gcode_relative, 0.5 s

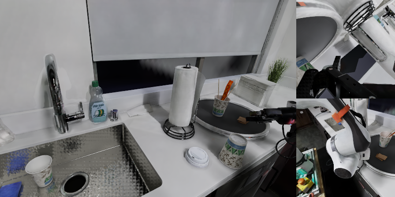R 491 -104 131, 64 71 -28, -40 63 67, 87. Camera 143 553 461, 83 -36 -42, -37 -93 5

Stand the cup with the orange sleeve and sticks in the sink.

G91 G1 X54.9 Y-46.5 Z2.1 A-18.7 B-4.8 C1.4 S88.0
